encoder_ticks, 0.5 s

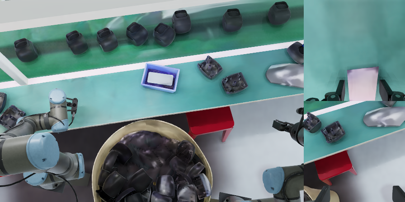R joints -73 -55 -112 -78 83 15, 375 -536 416, 46 0 -89, 0 -100 0, 87. L joints -69 -92 -148 -26 105 102, 333 530 15, -3 24 -97, -99 -16 0, 53. Camera 27 -50 1485, 30 6 -95, 19 -98 0
1217,1426,773,1160,2996,2215,87,1261,1002,369,1749,3242,3209,53

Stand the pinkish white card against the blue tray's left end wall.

1217,1426,773,1160,2996,2215,87,1261,992,367,1761,3242,3208,53
